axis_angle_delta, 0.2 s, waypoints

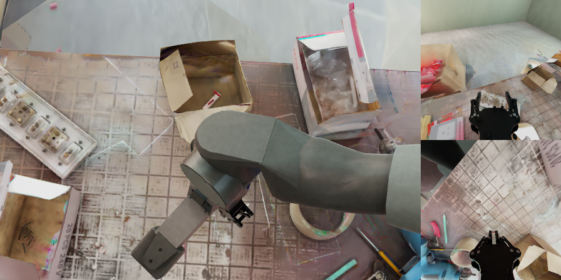R 337 -23 62, 1 -1 -100, 65 76 0, 8. L 471 333 212, 80 -23 -56, -26 -96 2, 70. Camera 149 -22 949, 31 3 -95, 9 -100 0

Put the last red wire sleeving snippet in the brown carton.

right position: 3.2 0.6 1.8; rotation: 0.73 -0.30 0.61 0.8; gripper: 0.0
